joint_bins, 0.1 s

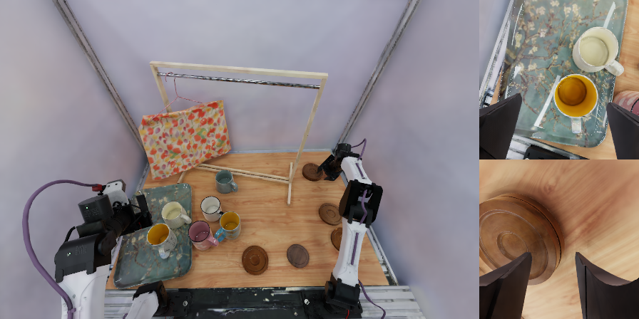R joints -17 144 126 -45 -6 33, 551 -436 35, 46 -3 -89, -67 -67 -32, 47. L joints 14 50 69 -60 -2 -1, 213 364 281, 72 21 -66, 28 -96 0, 90. Camera -55 1 873, 66 1 -75, -1 -100 -3

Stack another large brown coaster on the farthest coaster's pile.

128 128 128 128 128 128 137 128 128 128 128 128 128 255
